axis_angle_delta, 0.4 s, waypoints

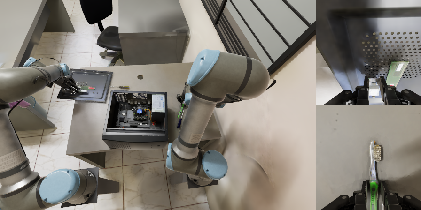R 467 -338 17, 0 0 -100, -48 -88 0, 27. L 653 438 34, -10 -57 -82, 98 -17 0, 21. Camera -59 -14 980, 48 -12 -87, -13 -99 6

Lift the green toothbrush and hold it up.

right position: -0.1 0.0 -0.2; rotation: -0.09 0.52 -0.85 0.3; gripper: 0.0
left position: 0.0 0.1 -0.9; rotation: -0.27 -0.96 -0.05 0.3; gripper: 3.2
